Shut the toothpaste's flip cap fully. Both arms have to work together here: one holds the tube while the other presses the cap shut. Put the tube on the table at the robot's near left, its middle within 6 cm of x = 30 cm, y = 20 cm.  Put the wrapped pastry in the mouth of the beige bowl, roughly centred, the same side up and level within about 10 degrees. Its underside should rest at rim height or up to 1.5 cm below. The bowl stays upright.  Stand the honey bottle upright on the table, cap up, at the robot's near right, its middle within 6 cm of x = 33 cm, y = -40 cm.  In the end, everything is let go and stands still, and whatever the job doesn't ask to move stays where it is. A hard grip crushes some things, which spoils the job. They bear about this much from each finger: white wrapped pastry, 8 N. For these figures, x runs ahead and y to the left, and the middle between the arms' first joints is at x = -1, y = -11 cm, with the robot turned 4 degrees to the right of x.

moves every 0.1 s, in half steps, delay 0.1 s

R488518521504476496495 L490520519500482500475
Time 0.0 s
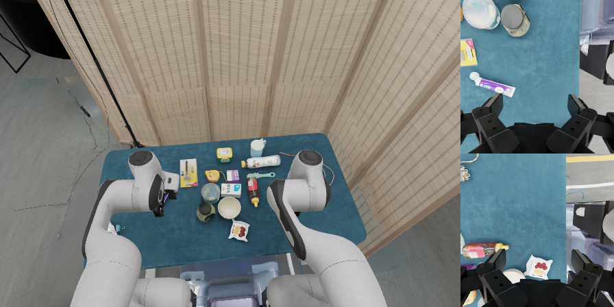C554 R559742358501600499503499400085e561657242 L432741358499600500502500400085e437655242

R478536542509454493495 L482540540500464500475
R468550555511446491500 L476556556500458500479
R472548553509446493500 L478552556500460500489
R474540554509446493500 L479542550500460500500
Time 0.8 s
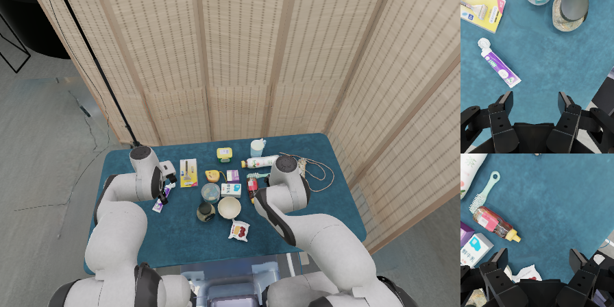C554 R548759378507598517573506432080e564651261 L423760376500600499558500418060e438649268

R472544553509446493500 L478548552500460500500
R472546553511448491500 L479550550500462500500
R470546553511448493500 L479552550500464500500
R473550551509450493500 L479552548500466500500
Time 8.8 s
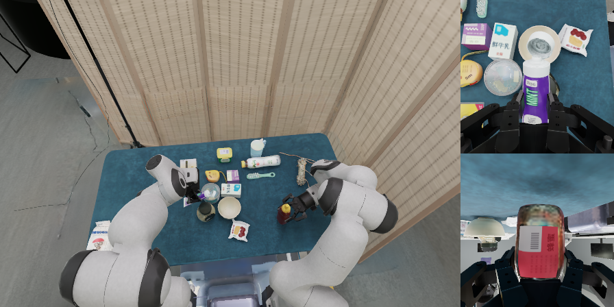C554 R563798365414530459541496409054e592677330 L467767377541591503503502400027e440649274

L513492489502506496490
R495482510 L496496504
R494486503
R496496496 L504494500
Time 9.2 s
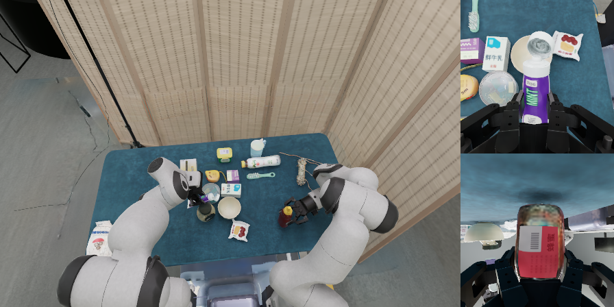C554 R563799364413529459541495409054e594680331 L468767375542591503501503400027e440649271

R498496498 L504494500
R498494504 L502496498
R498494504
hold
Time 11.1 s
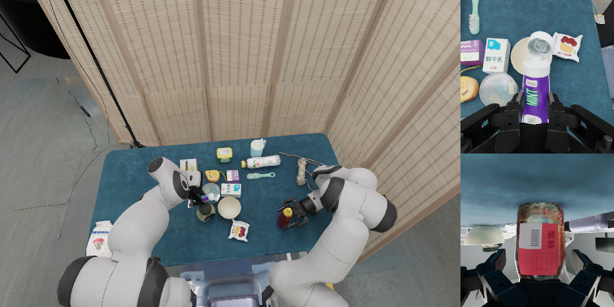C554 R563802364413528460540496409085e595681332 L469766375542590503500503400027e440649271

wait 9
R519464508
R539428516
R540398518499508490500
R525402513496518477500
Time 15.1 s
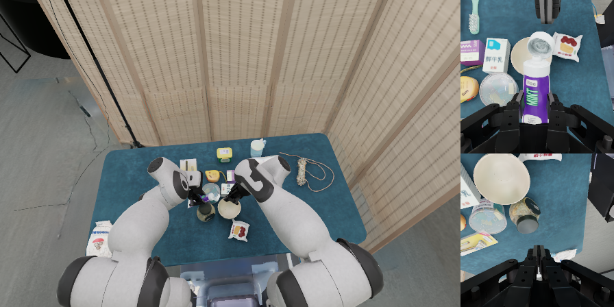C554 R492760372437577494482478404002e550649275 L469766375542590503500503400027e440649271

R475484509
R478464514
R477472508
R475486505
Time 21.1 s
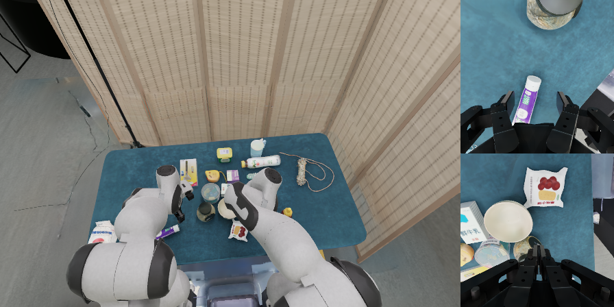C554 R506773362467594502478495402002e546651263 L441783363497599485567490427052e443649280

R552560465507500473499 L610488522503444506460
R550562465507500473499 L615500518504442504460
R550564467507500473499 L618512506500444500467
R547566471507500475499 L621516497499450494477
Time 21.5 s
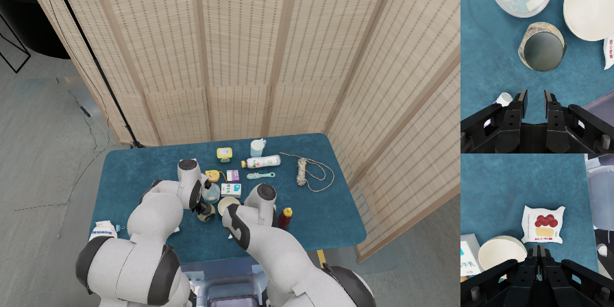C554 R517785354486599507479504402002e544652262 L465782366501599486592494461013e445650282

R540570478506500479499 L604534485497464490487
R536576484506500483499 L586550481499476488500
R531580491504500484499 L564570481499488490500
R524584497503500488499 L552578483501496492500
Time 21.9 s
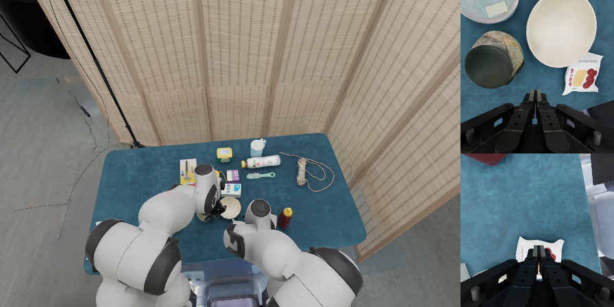C554 R525801350501599511480511403002e542651276 L486793362512598484597485480001e444652294

R514552501 L544582486501498494500
R504524502e503504547 L542584486
R494506497 L521550492
R496498500 L506516503
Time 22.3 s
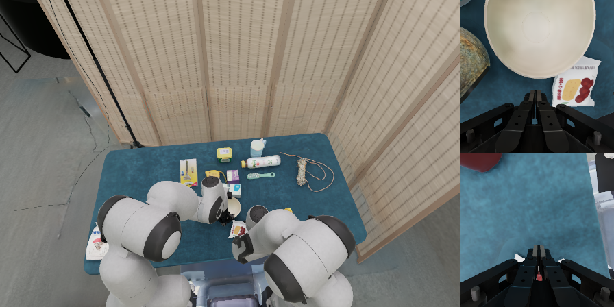C554 R527806350502599512480512403002e543651288 L493807358515598484596482480001e443655306

L491488509
L496494502
hold
hold
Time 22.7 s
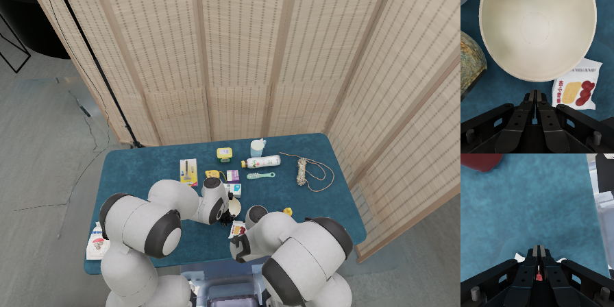C554 R526806350503599512480513403002e542651287 L493806359514598484597483480001e443656307

hold
hold
hold
R496524502 L505522494
R494546503 L511544489
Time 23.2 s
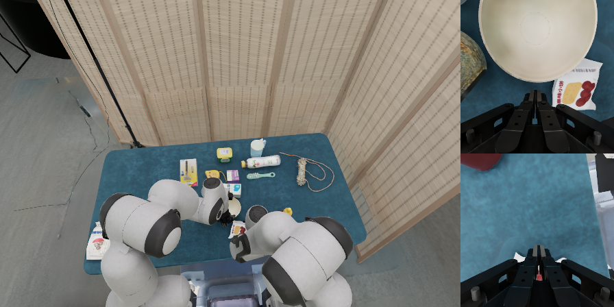C554 R526806350503599512481512403002e541652288 L492806359514598485597483480001e443657309

R491548505e489520589 L513544489
R487548505e487522585 L510526497
R482546498e486522579 L504506502
R482546498e486522575 L504508498
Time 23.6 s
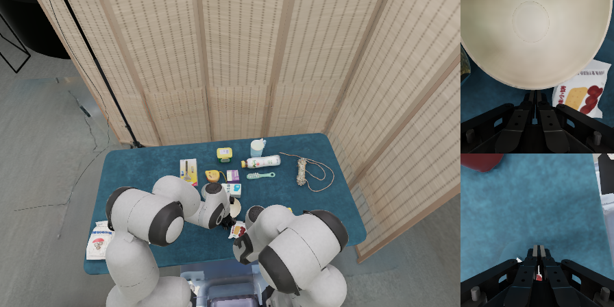C554 R527810352505599513481514403002e540653295 L495813357514598485597483480001e443660315

R480540496e489520565 L504510496
R476532496e493516552 L506506501
R479522494e496512538 L508502501
R482514496 L510500499
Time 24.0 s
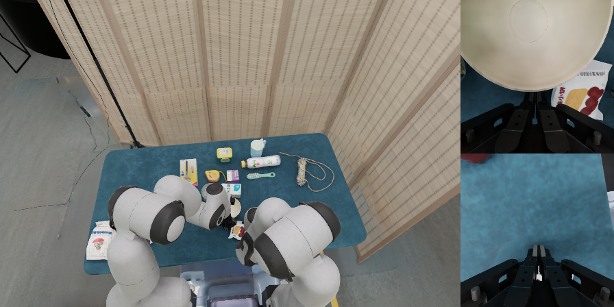C554 R525814352503599512480512403002e539655300 L496814357514598485596483480001e443661316

R492506497 L504502500
R496502498
hold
hold
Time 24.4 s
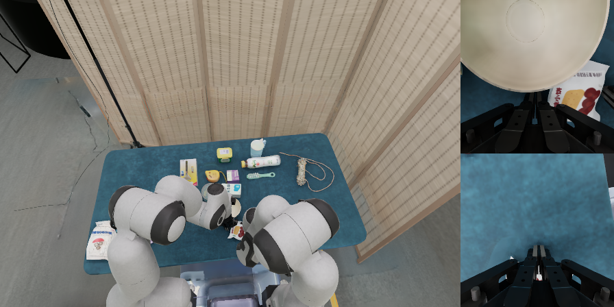C554 R524815351502599512480512403002e539655302 L496814357514598485597483480001e444661316

hold
R496502500 L504500498498502498499
R490502499 L504500498
R495500493 L507500493
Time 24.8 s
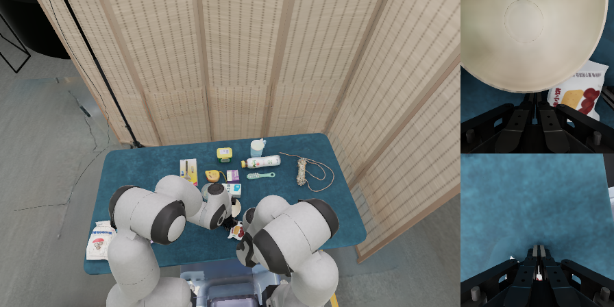C554 R523815351502599512480512403002e538655301 L496814357514598484596482479001e444661316

R499498486 L508498485
R505484474 L513482473
R505468468 L513468467
R501450474 L511448473
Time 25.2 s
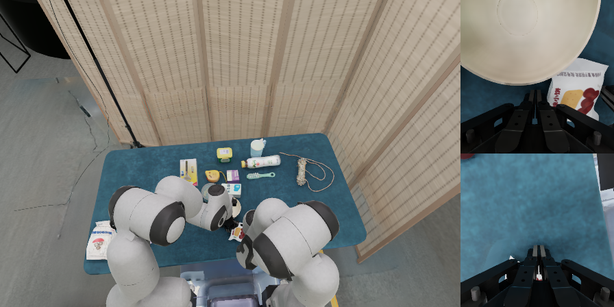C554 R525812348503599512480513403002e538654297 L498811353514598484596482479001e444658310

R500438482e525476378 L508442483
R497422488e518480343 L505438492
R491404487e522484309 L500440498
R473400509499500508499e526486332 L486458521
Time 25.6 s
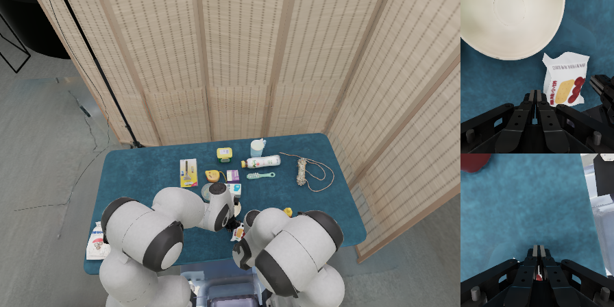C554 R529810347509599512480513403002e538653288 L499800352515598484596482479001e445654300

R447396531501500514499e539486361 L480472538
R426404551500500520499e547484412 L475492552
R419420564498498520499e544486460 L472498553
R424442571498498516499e539490508 L476500552
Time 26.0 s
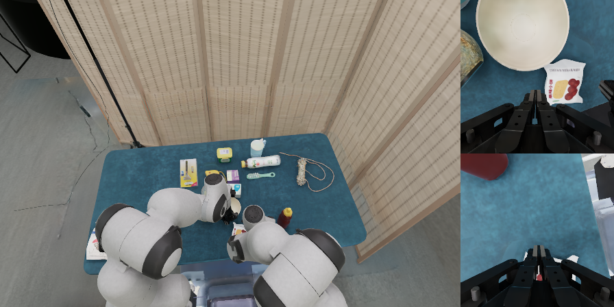C554 R523800353506599513480514403002e538652280 L494796361515598484596482479001e444653299

R451474567497500508499 L476500552
R482506554 L475500552
R481510550 L475502552
R475500546 L475502552
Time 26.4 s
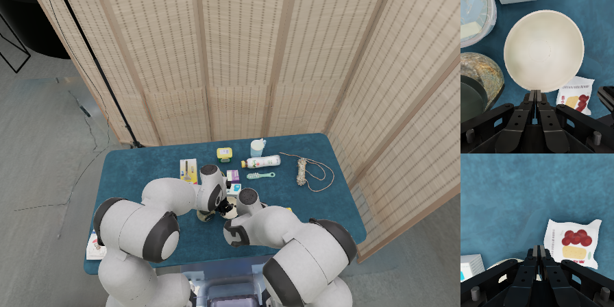C554 R515797367502599512479512403002e546651290 L489797373515598484596482480001e441655306

R485498529 L487500531
R497504512 L497500510
R488506523e572514566 L492500515
R480512536 L482506534
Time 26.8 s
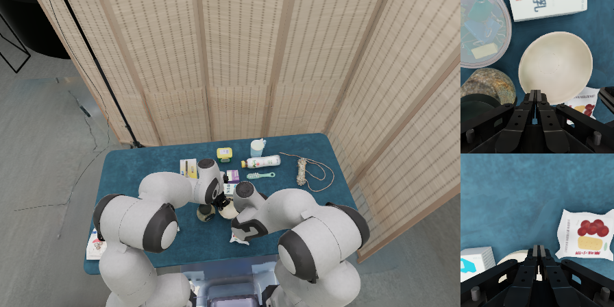C554 R512797372502599512479512403002e557653302 L487797378515598484596482479001e438658311

R485512551 L475512548
R493514527 L487518525
R496518504 L499516506
R500512496 L502506496
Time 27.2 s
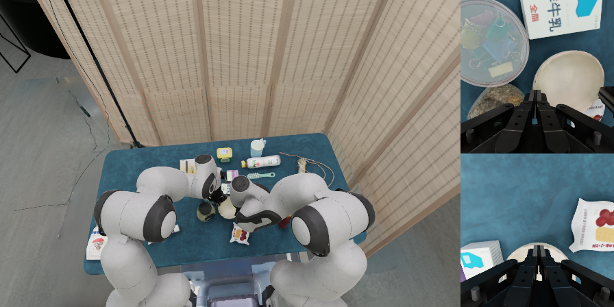C554 R510800377503599512479512403002e564656311 L484800383515597484596482479001e437659314

R500504500
hold
hold
hold
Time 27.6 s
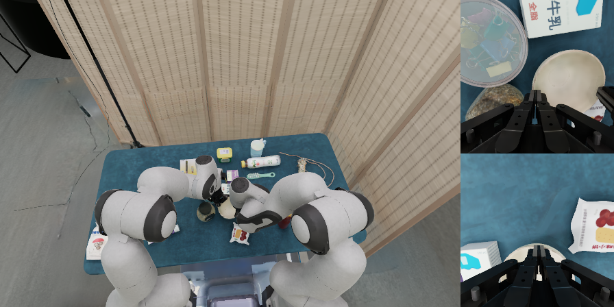C554 R510800377502599512479512403002e562655309 L484800383515598484596482479001e438659313

hold
R510482485496498500499 L503480490
R517462470490498501499 L504462480498500500499
R540470442480498502499 L516468443492500497499
R551492419471496505499 L525490418488498497499
R560504404463496508499e605502481 L532510405486498495499
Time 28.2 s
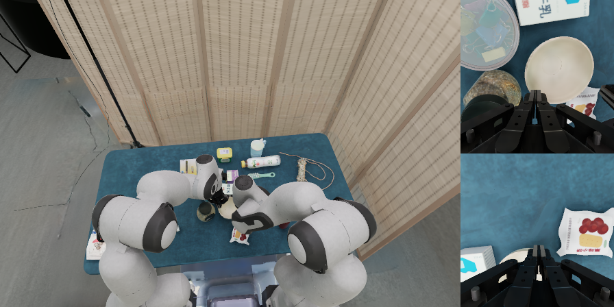C554 R515796369502600503480503402002e565653301 L487795373516597479596480481001e440656307

R571502399461496512499e646512489 L531506411488498495499
R564502408465496510499e628516489 L526508426490498495499
R548512429473496507499 L521520436492500497499
R518544466488496501499 L511548467
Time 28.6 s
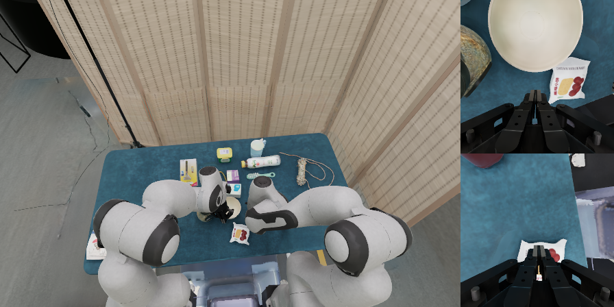C554 R528799350496597476483476404002e578654301 L493799356518594472596477482001e442655306

R503564488 L507566489
R500548504 L502548502
R498518502 L500518502
L500490504
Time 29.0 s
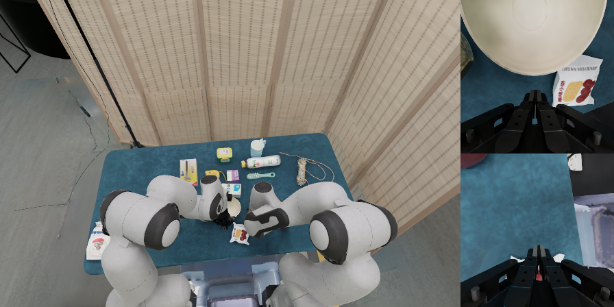C554 R528806349496597477484476404002e574654305 L493807356519594472595476483001e441658311

R504498504 L500492498
hold
hold
hold
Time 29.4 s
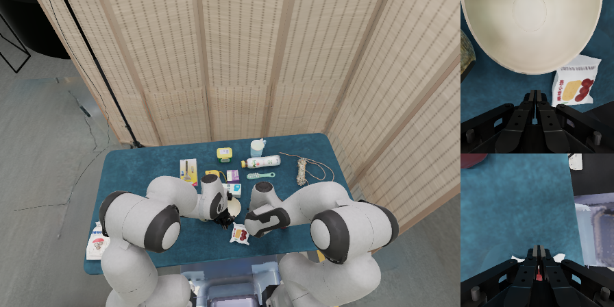C554 R528806349496597476484476404002e574655306 L493806356519594472596476483001e441658311

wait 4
R496524496 L509520493
R493546491 L516542484
R489544491 L516544484
R494524495 L507526493
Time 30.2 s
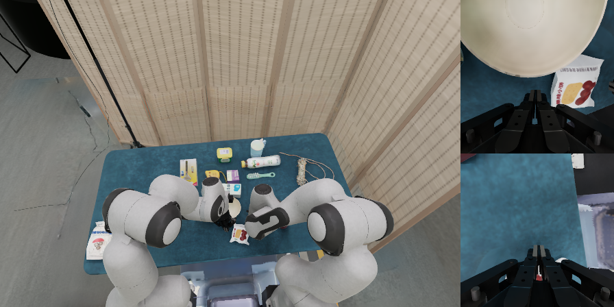C554 R527812347496597476484475404002e574657310 L496813353519594472595475483001e441660314

R502512504 L500506502
R498512500 L502506498
R490510499 L507508495
R494504503 L508506499
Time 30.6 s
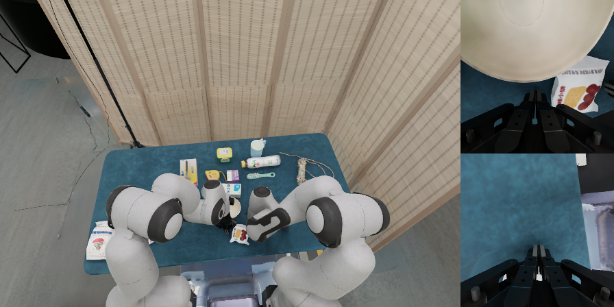C554 R527815347496597476484476404002e574659314 L496814352519594472595476483001e442661317

R493500505 L506502501
R492500503 L508500501
R494502501 L504502498
hold
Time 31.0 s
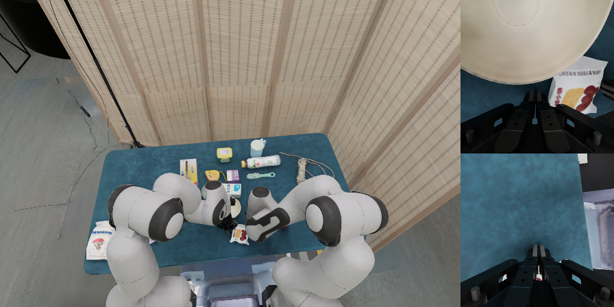C554 R526815348496597476484476404002e574659315 L497814352519594472595476483001e442662318

hold
hold
hold
R494498501 L504500500
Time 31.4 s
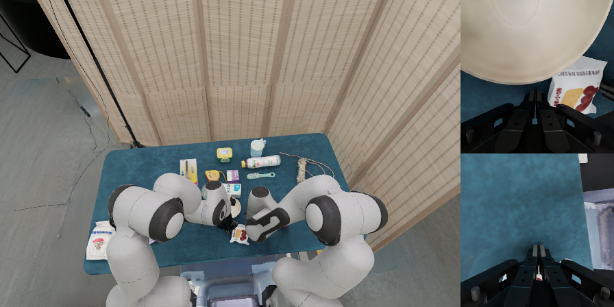C554 R526815348496597476484476404002e574659316 L498814352519594472596476483001e442662318

R492500501 L506500499
R490496497 L502498496
R489494493 L497496492
R487480491 L493480489
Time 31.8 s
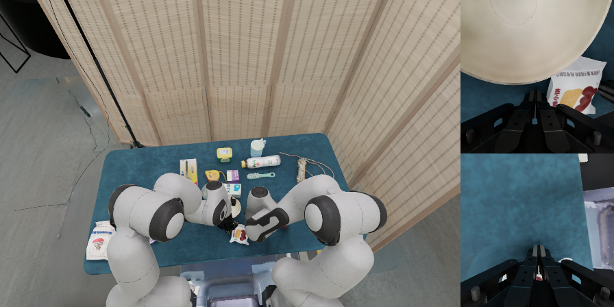C554 R525815347496597476484476404002e573659314 L497814352518594472596476483001e443661316

R487466489 L495464487
R493454493 L499450490
R495452493 L503450490
R496452498 L503452494
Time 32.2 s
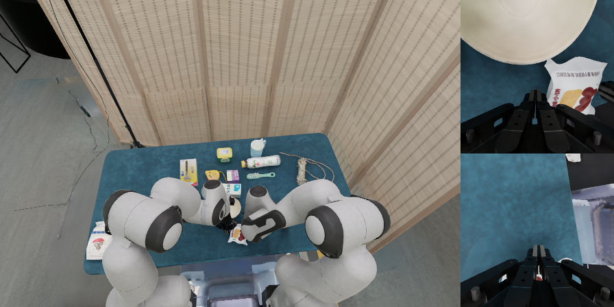C554 R523807346496597476484476404002e573655306 L496806351518594473596477483001e443657308

R496452498 L503452494
R493456509 L499456506
R488462519 L496462516
R485476533 L491476531
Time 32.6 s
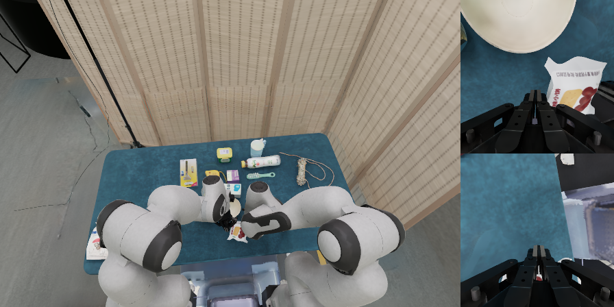C554 R522798348496597476484476404002e576653300 L495797353518595473596477483001e444654301

R482486538 L488488537
R480496542 L486496541
R481498544 L488500541
R479500544 L488500541
